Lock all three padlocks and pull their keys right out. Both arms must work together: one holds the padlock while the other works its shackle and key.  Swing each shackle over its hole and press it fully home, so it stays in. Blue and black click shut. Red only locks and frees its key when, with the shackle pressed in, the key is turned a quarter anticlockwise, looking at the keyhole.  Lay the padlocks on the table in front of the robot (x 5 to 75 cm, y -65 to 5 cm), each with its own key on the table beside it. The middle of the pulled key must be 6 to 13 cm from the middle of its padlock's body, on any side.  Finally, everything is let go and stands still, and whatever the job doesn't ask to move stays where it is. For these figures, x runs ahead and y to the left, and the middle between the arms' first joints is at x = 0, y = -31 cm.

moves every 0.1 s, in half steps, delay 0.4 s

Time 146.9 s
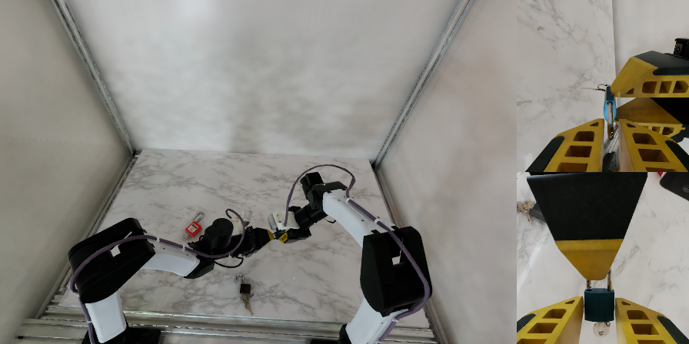C546 R518675349440580495471484594024 L515674347590527535532406490009

R502502498
R502502498
R502502496
hold
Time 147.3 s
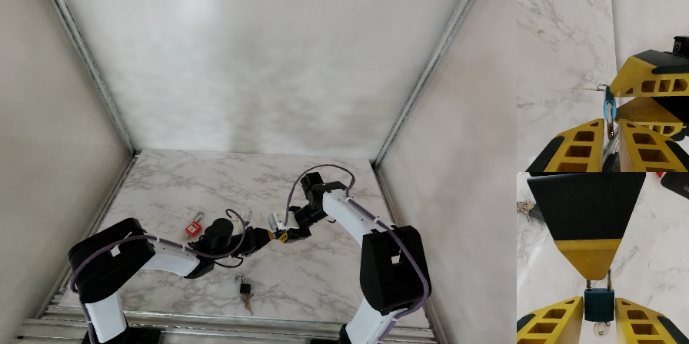C546 R518675349440580495470484594024 L515674347590527535533406488009

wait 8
L500498500500500500491
L500498500500500500491
hold
hold
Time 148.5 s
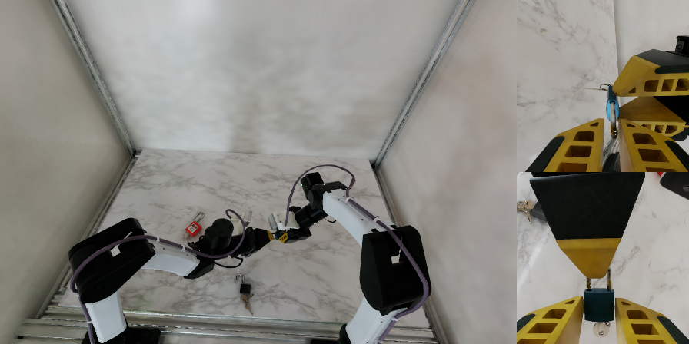C546 R518675349440580495470484594024 L515675347589528535533406488009

hold
R492498496498498502490 L506498502500506500497
R482494493498498506490 L514500503502512500497
R473492490497498510490 L516500503496510496497
R469490490495498514490 L520502505492508494497
R463488488495496518490 L522502507486506493497
R455486487495494522490 L527504508483502491497
R447482483494494526490 L529504508481502491497
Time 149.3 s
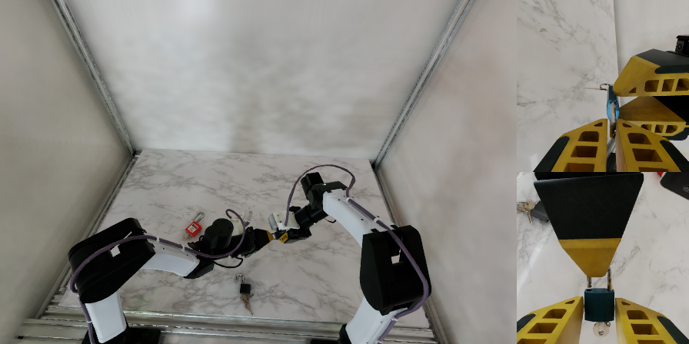C546 R518675349440580494470484594024 L515675347590528534533406488004

R443480481494492530490 L529506510481502491497
R439478482494492530490 L527504508485502491497
R435474480494490534490 L529502510496504494497
R429470478494490536490 L531502512502504496497
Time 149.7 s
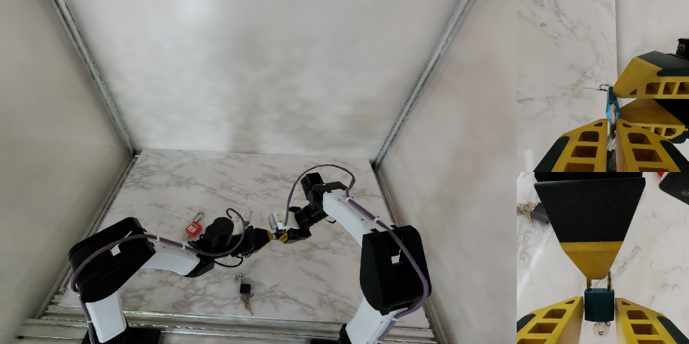C546 R518675349439579494472485595024 L515675347590528533532405494004

R429468480494488538490 L531500514506504498497
R425466478494488540490 L529498516510504499497
R421462479494488540490 L529496516516506499497
R422462477494488540490 L531496516520508501497
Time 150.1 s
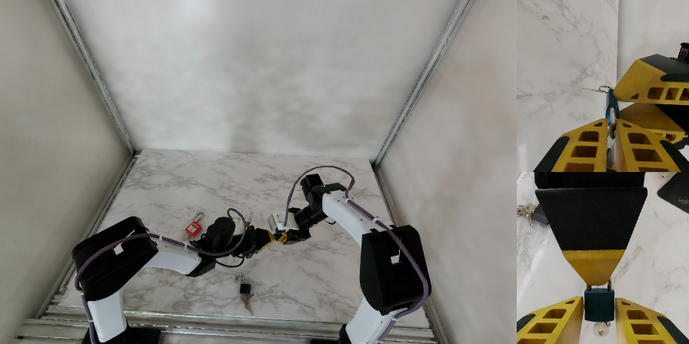C546 R518676348439579494473486595024 L516676347590529532531405498004

R424460474492488541490 L533496514524510503497
R424460472492488541490 L533494512514506499497
R424460470490486541490 L533494512504502494497
R424460470490486541490 L535494510502502494497
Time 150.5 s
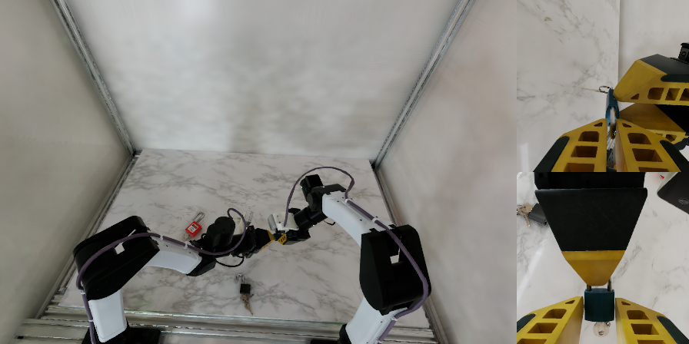C546 R518677349439579495473485595024 L516676347590530531532405497004

R424458470490486541490 L535492510502504494497
R424458470490486541490 L535492510502504494497
R424458470490486541490 L535492510504504494497
R424458470490486541490 L535492510504504494497
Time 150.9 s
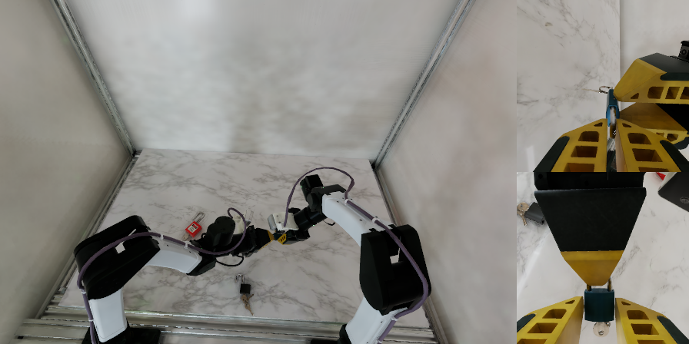C546 R518677349438579496473484595024 L516677348590530532533406494004

R424458470490486541490 L535492510504504494497
R424456470490486541490 L535492510504504494497
R424456470490486541490 L535490510504504494497
R447464477494488528490 L527488508504504494497
R471470486497490516490 L520484507504504494497
R492476492500492506490 L514482503504502494517
R512484499502494496490 L508480502504502494517
R512484501502496496490 L506480502504502494513
R508486506506496496490 L506480502504502494500
R504490508506498496490 L504480500504502494500
R505490510506498498490 L488476495504502494500
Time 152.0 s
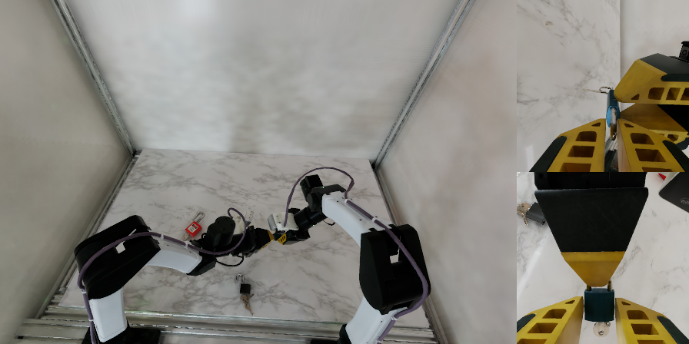C546 R518677348438579494473485595024 L516677348590530532533406494013

R503488512506498498490 L473472490504502494500
R501488512506498500490 L467472486504504494500
R501490510506498500490 L471474490504504494500
R502496506 L480482495502504496500
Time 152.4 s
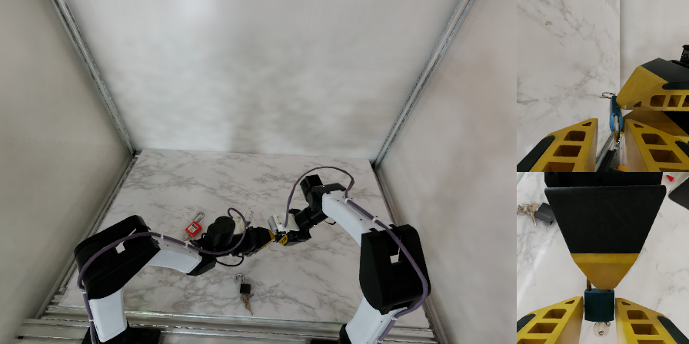C546 R518677347440579492471487595024 L516677347590530532533406494019

R502498504 L490488495
R500496502 L498490496502506498500
R498498502475540491490 L500494496
R500500500451578483490 L500496498
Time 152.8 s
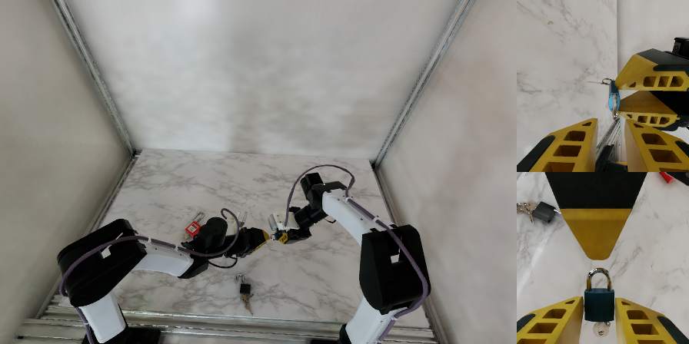C546 R518675348440580493470485594024 L511674345590529532532405494019

R498500500433610478490 L500496498
R498496502426628476490 L500496498
R494490502439614480490 L500488500502502498519
R494486504455596485490 L500484500502502500519
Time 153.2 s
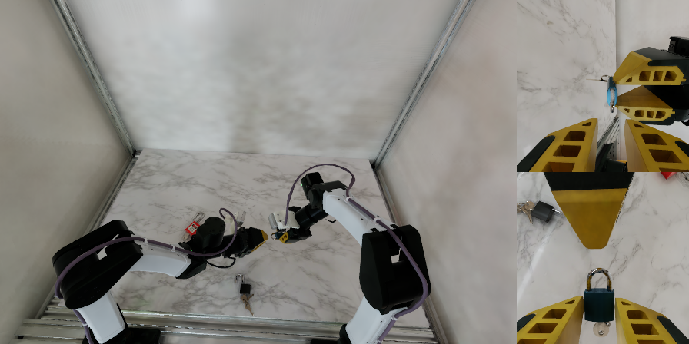C546 R519676349441581494477490597024 L510673345591528532532405494019

R496484504467580488490 L500478502502502500510
R496484502473570490490 L500478504
R494486502475564491490 L500478506
R492488502484548493490 L502482506
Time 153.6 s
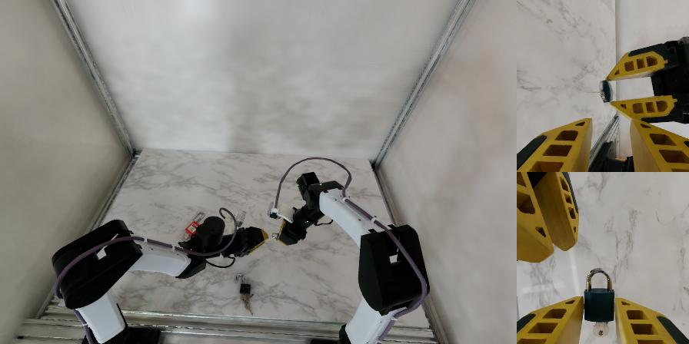C546 R520677349449586495530523593024 L510673345591528531531405494032

R492488504473574492490 L506484506541514520500
R494486504463602486490 L506486508580526539500
R494484506455630485490 L508484508611540555500
R494482508453644483490 L509484510628548563500
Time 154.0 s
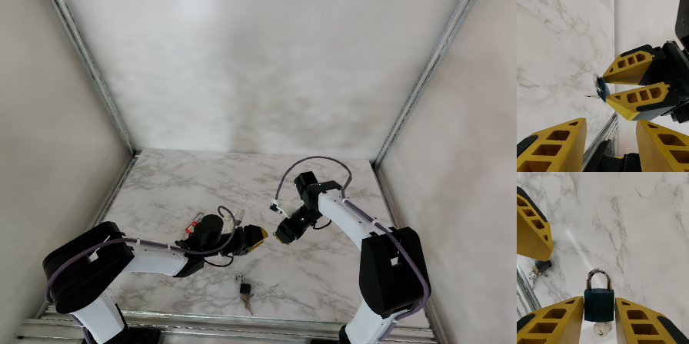C546 R520677349454589497559534573024 L509671345591529530532405495037

R498482508455654485490 L509490510634554568500
R498484508457660485490 L505500510635556572500
R500486508461662486490 L504504506633562574500
R500486508463666486490 L506502502633568574500
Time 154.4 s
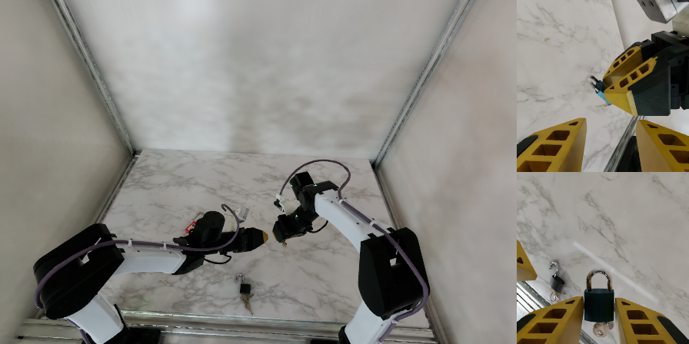C546 R520678348460592498587539532024 L509670344589535529544419460037

R503484510469668488490 L508498500595552554500
R505484512473668488490 L506496500560532534500
R505486510485624491490 L506496500533516518500
R507486510494580494490 L510490501519508509500
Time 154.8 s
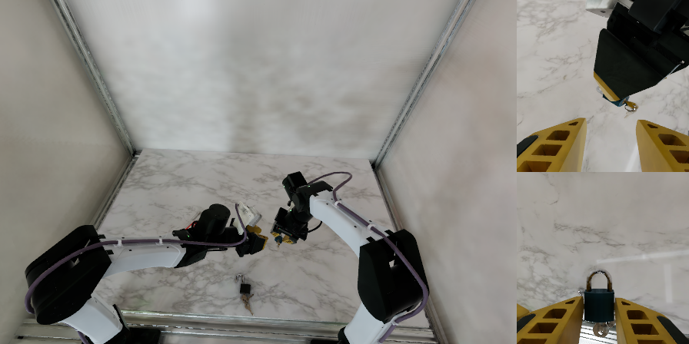C546 R519677348469595501585529457024 L508670346584546529543476413037

R506488508502544496490 L512486503512504503500
R504488506504524496490 L514482503510502501500
R502488506506514496490 L514482503506500498500
R500488506508510498490 L510486503
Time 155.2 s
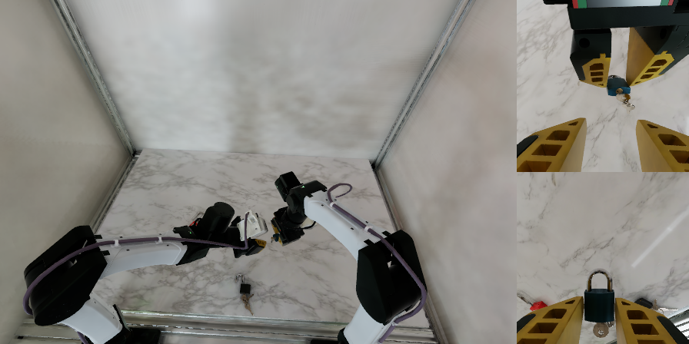C546 R519677348477597505539514409024 L507672346580552529528510405037

R500488504508506498490 L504494502
R498490504506502500490 L502498502
R498496504
R498502504
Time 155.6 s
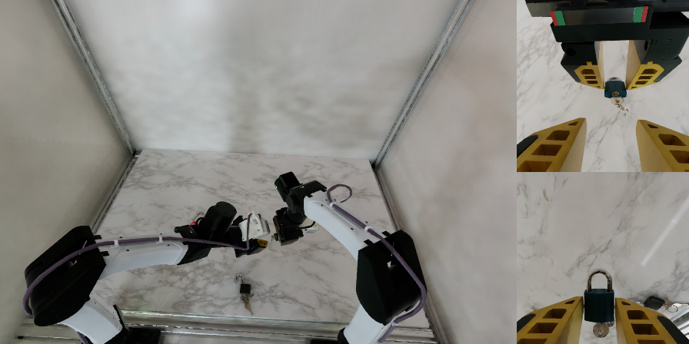C546 R520677349479598506527511404024 L509670346580552530526515405037

R498504502
R498504502
R498504502
R498502502
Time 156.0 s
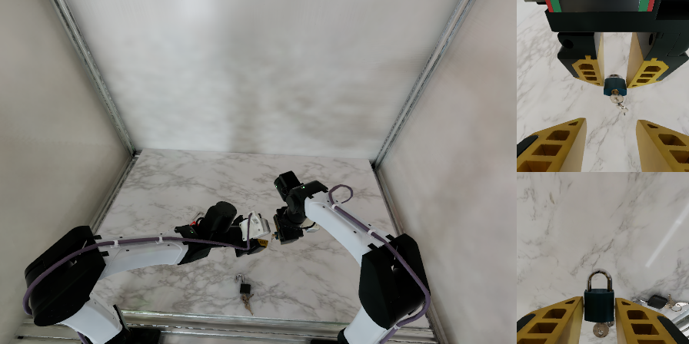C546 R520675349480598509525514404024 L509670346580552530527515405037

R498502502
R498502502
R498502502
R498502502
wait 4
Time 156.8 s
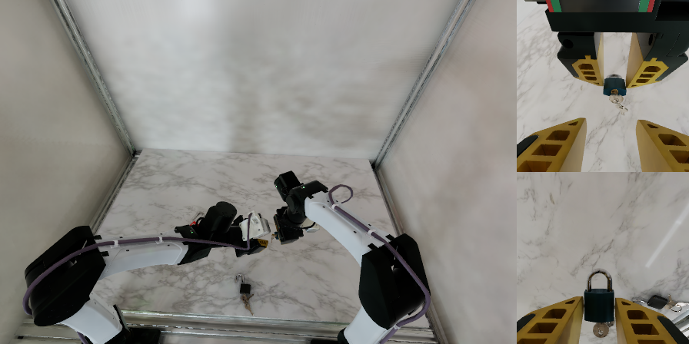C546 R520675349480598509525514404024 L509670346580552530527514405037

hold
hold
hold
hold
R486494501 L500502500498498502500
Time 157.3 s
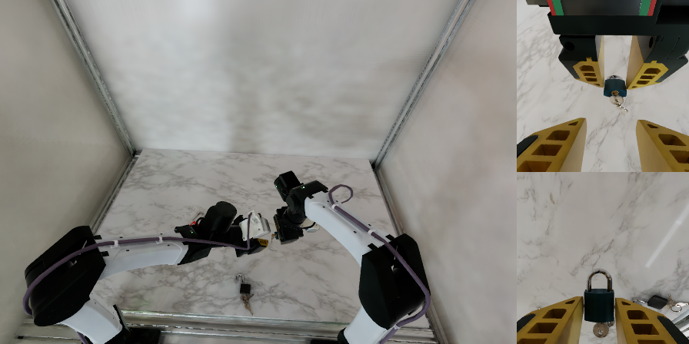C546 R520675349480598509525514404024 L509670346580551531527514405037

R476488501 L500502500496498504500
R470482504 L500502500494496506500
R474486502 L496506500492494506500
R490494497494506496490 L492516498492494508500
R495500488492506494490 L488522497493496510500
R499500484492506494490 L488522497493498510500
R499500482492506494490 L488520497495498510500
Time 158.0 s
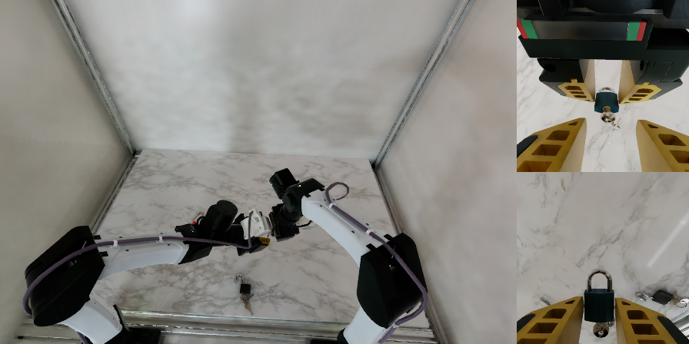C546 R516672351478597512528517406024 L510667346581550531528515405037

R497498484492508494490 L490516497494498508500
R497496484492508494490 L492512498496498504500
R497498486492508494490 L496506500
R501500486492506494490
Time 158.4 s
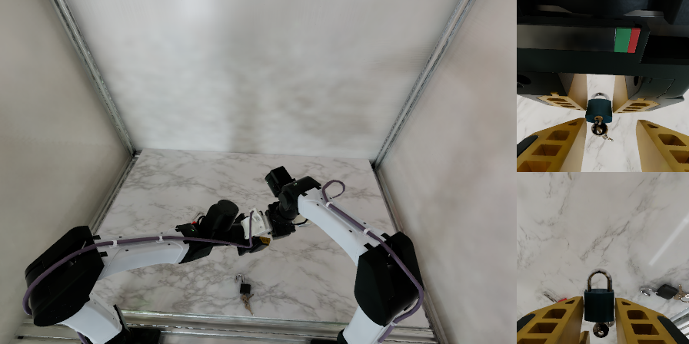C546 R513671351478597512528518406024 L510668346580552531528513405037

R501500488494506496490
R501500488494504498490
R501500488494504498490
R501500488494504498490
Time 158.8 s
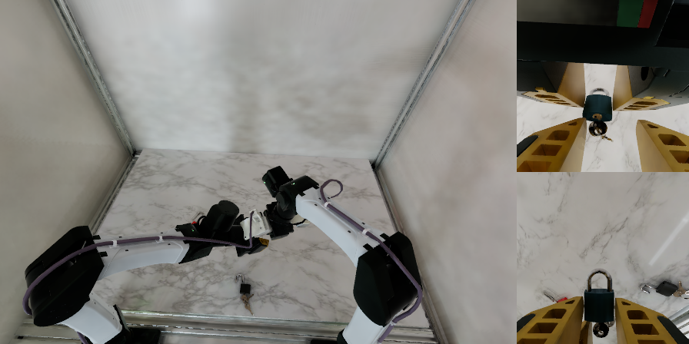C546 R512670350479597512527517405024 L509669346578554531529512405037

R499500488494504498490
R499500490
R500502492
R498502496
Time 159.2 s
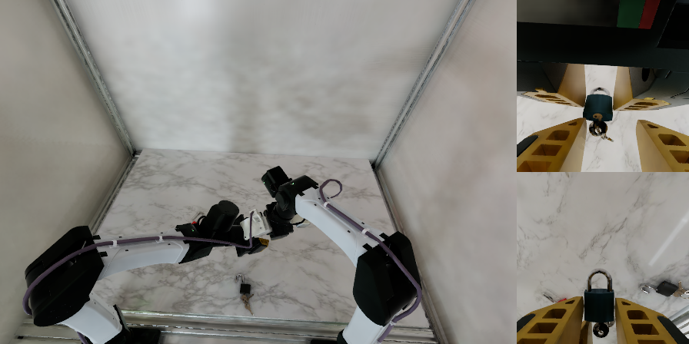C546 R512670350480597511527517405024 L509669346578554531529512405037

R498502498
hold
hold
hold
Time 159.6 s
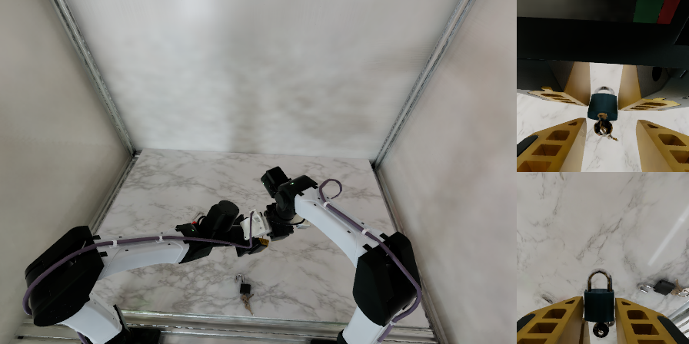C546 R513670349481598510525515404024 L509669346578554531529512405037

L500500498500500500462
L500500498500500500462
R496500504 L500500498500500500484
R496498506 L502500498500502500488
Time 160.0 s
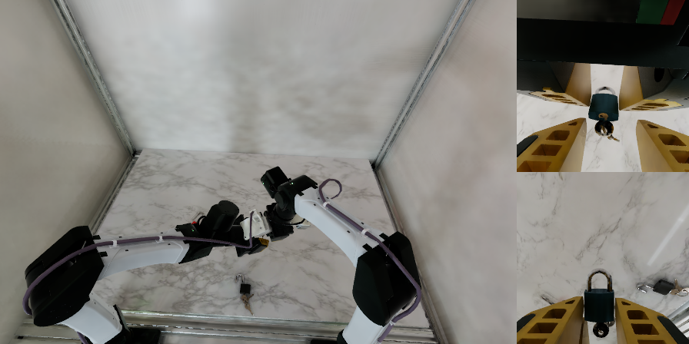C546 R513670349481598510525515404024 L509669346578554531529512405037

R496498506 L502500498500502500488
R496498506 L502500498500502500488
R502502508504500498490 L496496494496500498490
R509506510506500492490 L490492493492496496490
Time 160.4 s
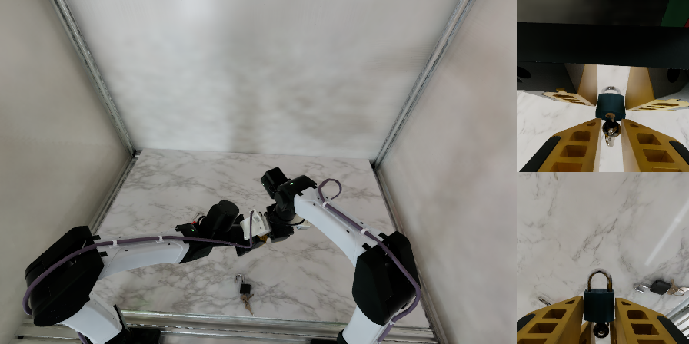C546 R513671348482598508525513404024 L509670346578554532530513405013

R517510511505502486490 L483488491496498498490
R523514513507502482490 L479484487500502500490
R529516516509504477490 L477480483506506500490
R535516520511506475490 L477476483508508500490
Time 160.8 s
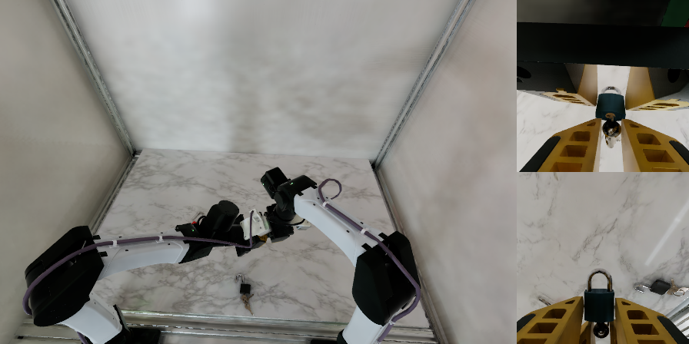C546 R513671348482598508525513404024 L509670346578554532530512405013

R533516518509506475490 L481478485510510499490
R531514516509506477490 L481486487506508502490
R531512512509506477490 L475498487502504504490
R531510512509506477490 L471502488498502504490
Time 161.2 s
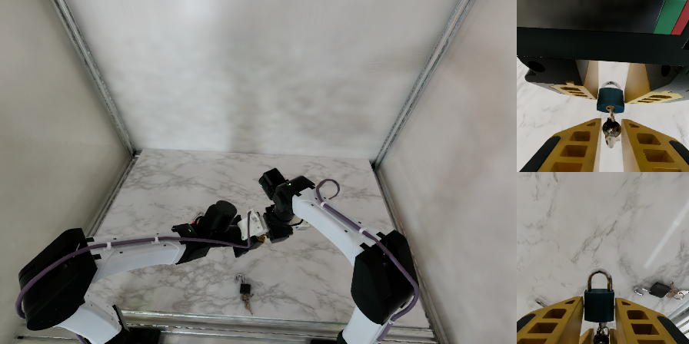C546 R513672348485598509526513404024 L507669345577555532531511406013

R529510512509506479490 L471502490
R527508510507506482490 L477502491
R525506509505504486490 L484506493
R522506507505504488490 L486510493
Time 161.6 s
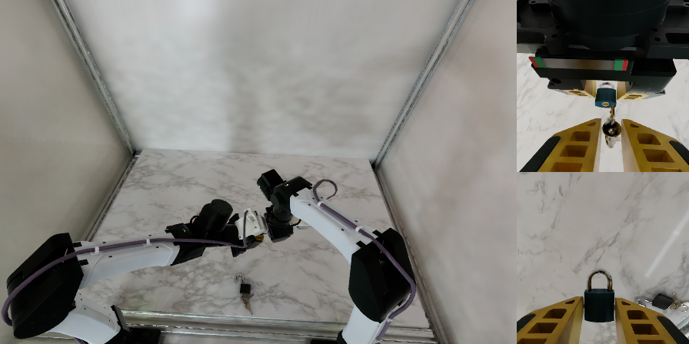C546 R515673350491599511526513404024 L506665344579553531529513405013

R520506507503504488490 L486510493
R520506507503504488490 L486510493
R518506505503504490490 L490506495
R514504503502502492490 L494502496
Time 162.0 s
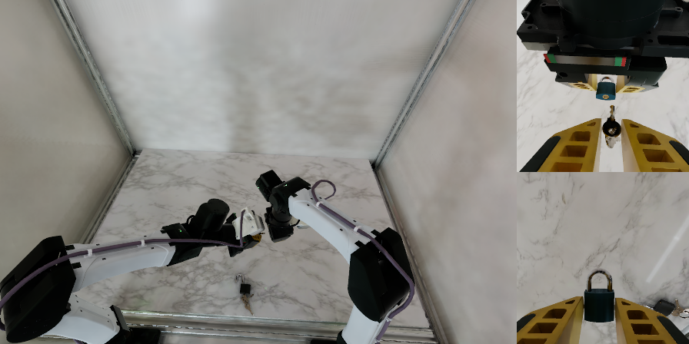C546 R516673350494599513526514405024 L504664344579553531529512405013

R510502499 L498498500
R506502498
R504502496
R502504496
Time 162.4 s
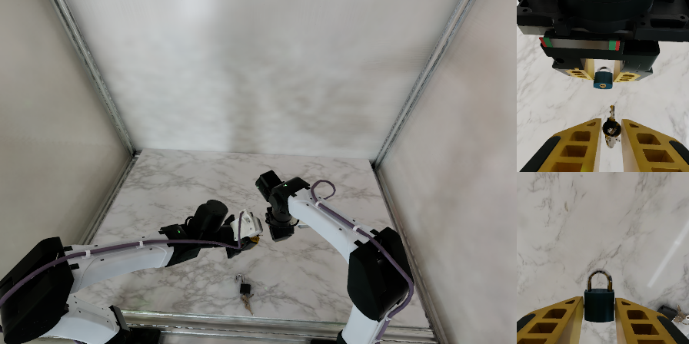C546 R517674351498599515526515404024 L503665343578554530529512405013

R502504496
R502504496
R502502496
R502502496
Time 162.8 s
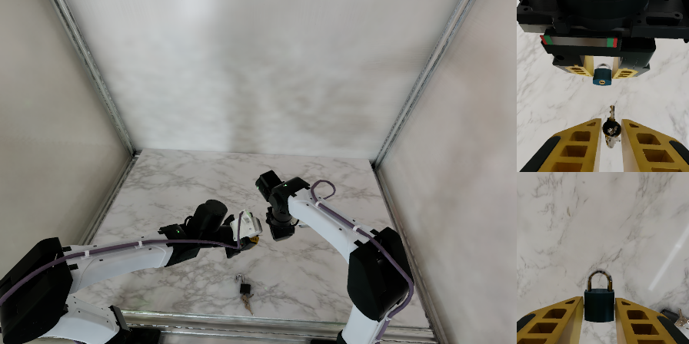C546 R518674351500599515526515404024 L502665343578554530528513405013

R502502496
R502502496
R502502496
R502502496
R502502496
R502502496
R502502496
R500502496
hold
R506516494499498490490 L494520494494496500506
R509530489499496480490 L485538489490494503500
R515548487498496472490 L477564481488494503500
R517554489500494470490 L475574479488492501500
R518544495503496476490 L483556487492492496500
R518542503507498476490 L490552493494492492500
R517544509509498475490 L494554496496490492500
R511540511511496479490 L494556498494492494500
